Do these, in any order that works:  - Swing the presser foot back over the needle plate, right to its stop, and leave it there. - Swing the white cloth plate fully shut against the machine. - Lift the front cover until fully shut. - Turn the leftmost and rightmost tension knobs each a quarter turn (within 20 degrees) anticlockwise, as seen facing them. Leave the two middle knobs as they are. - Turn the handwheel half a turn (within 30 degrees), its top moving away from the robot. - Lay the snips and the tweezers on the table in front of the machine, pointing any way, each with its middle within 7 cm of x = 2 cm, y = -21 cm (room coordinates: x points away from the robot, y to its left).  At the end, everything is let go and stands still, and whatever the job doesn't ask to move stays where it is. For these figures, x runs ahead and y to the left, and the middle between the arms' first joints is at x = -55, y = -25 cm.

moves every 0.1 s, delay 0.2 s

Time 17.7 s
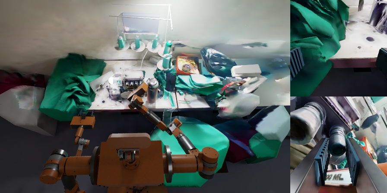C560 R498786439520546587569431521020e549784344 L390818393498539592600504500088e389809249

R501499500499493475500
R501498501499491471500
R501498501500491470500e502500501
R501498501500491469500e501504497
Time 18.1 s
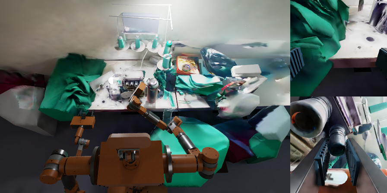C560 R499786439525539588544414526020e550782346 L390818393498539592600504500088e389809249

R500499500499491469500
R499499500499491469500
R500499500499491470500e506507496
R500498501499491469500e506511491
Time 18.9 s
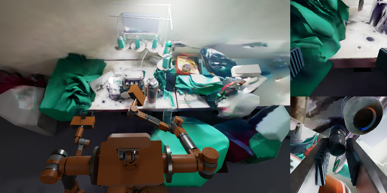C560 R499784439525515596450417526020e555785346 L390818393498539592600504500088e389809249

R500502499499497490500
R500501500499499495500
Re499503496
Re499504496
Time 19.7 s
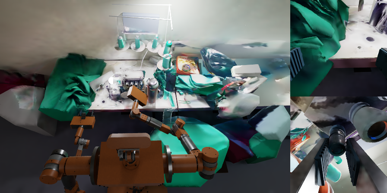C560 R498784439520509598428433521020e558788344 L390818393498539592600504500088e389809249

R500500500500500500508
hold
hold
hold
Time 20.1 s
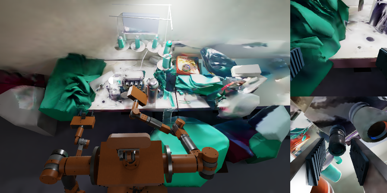C560 R498784439520510598429433521029e558788344 L390818393498539592600504500088e389809249

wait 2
R500499496
R500498493
R499496485e496513482
R499494478e494517476
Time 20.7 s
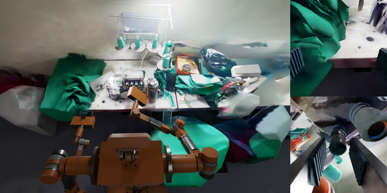C560 R498784439520510597429433521028e558789342 L390818393498539592600504500088e389809249

R501500472499500512500
R504501471499500522500
R507506472498501538500
R511511474497502551500
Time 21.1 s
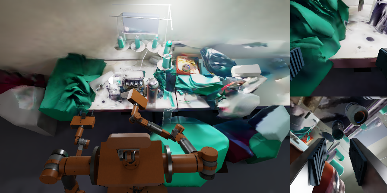C560 R498782429518512598437426521028e557795334 L390818393498539592600504500088e389809249

R514513475497502555500
R515513475497502555500
R519514477496503554500
R522514480495503554500
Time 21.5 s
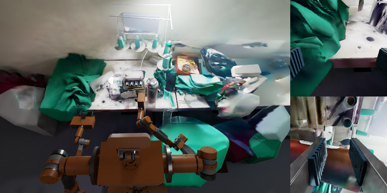C560 R502786418505527596504404527028e562804320 L390818393498539592600504500088e389809249

R526514484491506553512
R529515486488507553512
R532513489488507553515
R535515491487507552509
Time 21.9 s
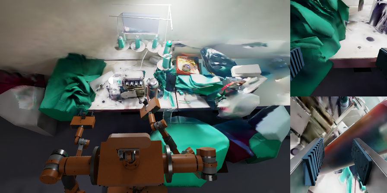C560 R511791411485535593574441534037e572811301 L390818393498539592600504500088e389809249

R535514495486507552514e533503468
R535513498486507552510e535500471
R537512504481507547514
R537514507476506543510
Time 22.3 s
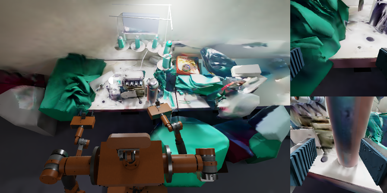C560 R523795408465534587593521530056e582813287 L390818393498539592600504500088e389809249

R535507515475506542515
R532507518473504542510e516496523
R528505524473504542514e511495530
R524506527473504541510
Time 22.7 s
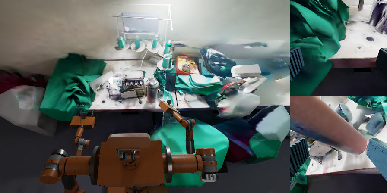C560 R537800411448537577559581502076e590812288 L390818393498539592600504500088e389809249

R515506540475504530505
R510508554476504519500
R498506556480503514500
R489507552484502512500
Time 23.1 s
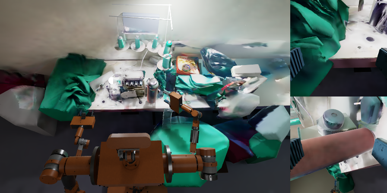C560 R545804426434536566513592462088e591809304 L390818393498539592600504500088e389809249

R482509538492501506500
R479509526
R484508515
R490505509
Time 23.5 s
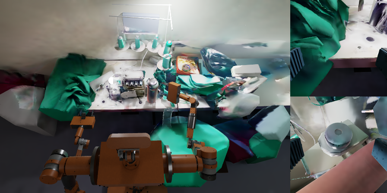C560 R542807444432540561500584446088e587802324 L390818393498539592600504500088e389809249

R495502504
R498500501
hold
hold
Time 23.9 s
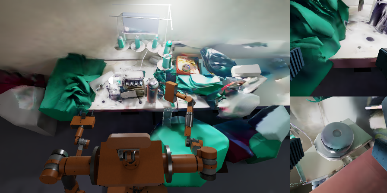C560 R537810447431540561500584445088e584801327 L390818393498539592600504500088e389809249

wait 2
R495503504501500500500
R490506508502500500500
R482510515504499501500
R476513521505499501500
R477512520503500500500
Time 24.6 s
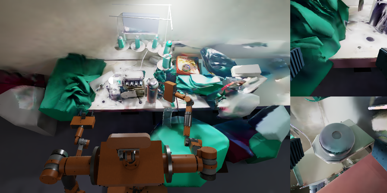C560 R534812450431538562500585447088e582801328 L390818393498539592600504500088e389809249

R481509517
R487506512501500500500
R491504508
R495502503501500500495
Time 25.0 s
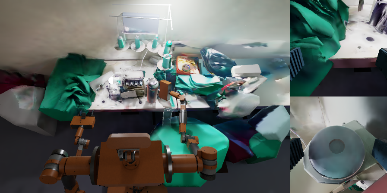C560 R526816457431536563500587451088e576798332 L390818393498539592600504500088e389809249

R498500501500500500495
R500500500500500500492
R500499500500500500492
R500500500500500500492
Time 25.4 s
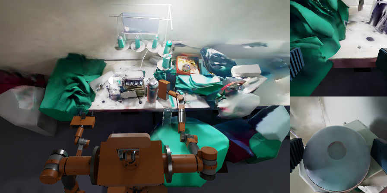C560 R524817459431535563500588452084e575797333 L390818393498539592600504500088e389809249

R500500500500500501492
R500500500500500500492
R500500500500500500495
R500500500500500500495
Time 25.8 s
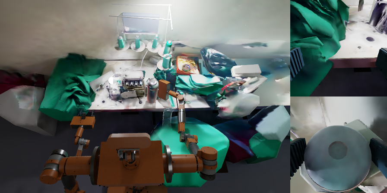C560 R524817459431535563500588452076e575797334 L390818393498539592600504500088e389809249

R500500500496500500506
R500500500493500500500
R500500500487500500500
R500500500481500500500
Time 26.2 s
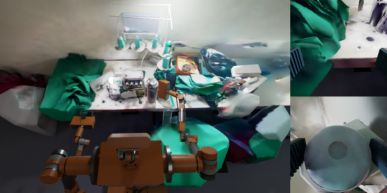C560 R524817459431537562500586449076e575796335 L390818393498539592600504500088e389809249

R500499500480500500500
R501498501480500500500
R501498501480500500500
R500498501480500500500
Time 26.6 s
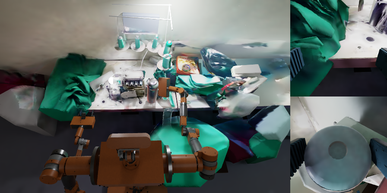C560 R524818459431553550501569427076e577789344 L390818393498539592600504500088e389809249

R500498501480500500500
R500498500480500500500
R500498501485500500500
R500497502490500500500
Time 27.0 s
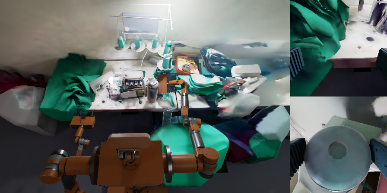C560 R524818458431566531501543410076e579776357 L390818393498539592600504500088e389809249

R500498501495500500500
hold
hold
hold
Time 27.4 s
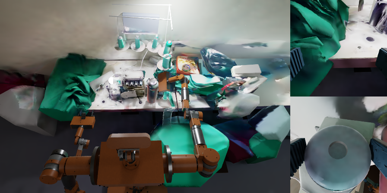C560 R524818458432570521502531405076e579766364 L390818393498539592600504500088e389809249

R500500500500500500514
R500500500500500500512
R500500500500500500507
hold
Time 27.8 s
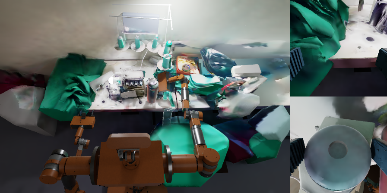C560 R524818458432570521502531405084e579766364 L390818393498539592600504500088e389809249

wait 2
R504497499
R507493497
R512488495505500500500
R517486493509501500500
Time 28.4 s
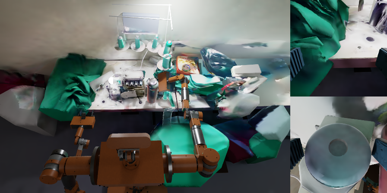C560 R524817458431570521502531405088e579768363 L390818393498539592600504500088e389809249

R514493492518501500500
R508498493528500500500
R503505491530500500500
R501507491531500500500
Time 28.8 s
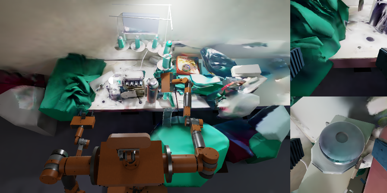C560 R530811456431563537501551414088e582780353 L390818393498539592600504500088e389809249

R497510495527500500500
R494513499524501500500
R488512506513500500500
R484513511503500500500
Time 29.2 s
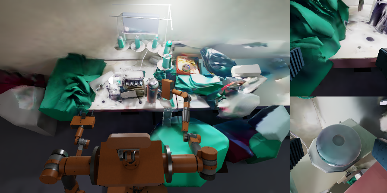C560 R530813455431540560501584445088e580797334 L390818393498539592600504500088e389809249

R487506512
R490503507
R496501503500500501495
R499500501500500500495
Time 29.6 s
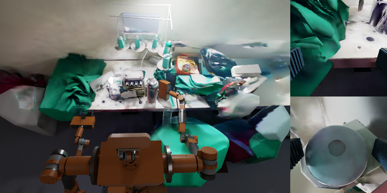C560 R525817458431535563501588452088e575798333 L390818393498539592600504500088e389809249

R500500501500500500492
R500500500500500500492
R500500500500500500492
R500500500500500500492
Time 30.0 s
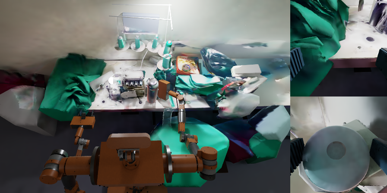C560 R524817459431535563500587452080e575797333 L390818393498539592600504500088e389809249

R500500500500500500492
R500500500500500500492
R500500500500500500495
R500500500500500500495
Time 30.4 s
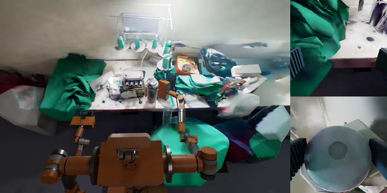C560 R524817459431535563500588452074e575797334 L390818393498539592600504500088e389809249

R500500500497500500506
R500500500493500500500
R500500500486500500500
R500500500481500500500
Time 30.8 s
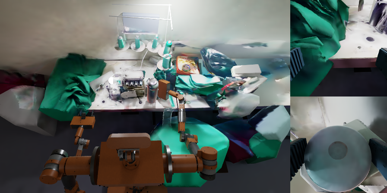C560 R524817459431537562500586449074e575796335 L390818393498539592600504500088e389809249

R501499501480500500500
R501498501480500500500
R500498501480500500500
R500498501480500500500
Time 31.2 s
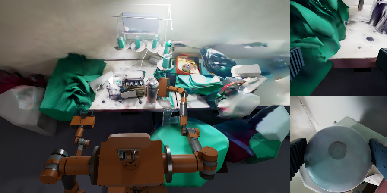C560 R524818459431553549501569427074e577789344 L390818393498539592600504500088e389809249

R501498501480500500500
R501498501480500500500
R500497501485500500500
R500497501490500500500
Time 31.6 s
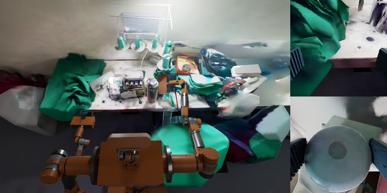C560 R524818458431566531501543410074e579776357 L390818393498539592600504500088e389809249

R500498501496500500500
hold
hold
hold
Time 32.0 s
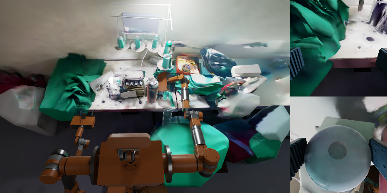C560 R524818458432570522502531405074e579766364 L390818393498539592600504500088e389809249

hold
R500500500500500500514
R500500500500500500514
R500500500500500500509
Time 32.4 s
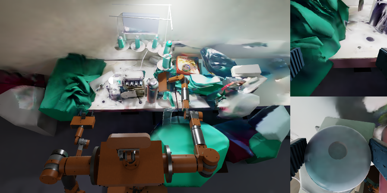C560 R524818458432570522502531405077e579766364 L390818393498539592600504500088e389809249

hold
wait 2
R503496499
R507492498
R512488495504501500500
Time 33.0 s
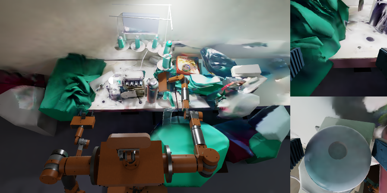C560 R524818458432570522502532405087e579767363 L390818393498539592600504500088e389809249

R515485493508501500500
R512493492519500500500
R508498492528500500500
R504506490530501500500
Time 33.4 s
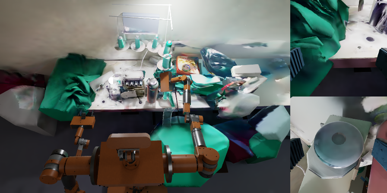C560 R528812457431566530501542409087e581775357 L390818393498539592600504500088e389809249

R501508492531501500500
R497511495528500500500
R493512499524500500500
R488512506513500500500
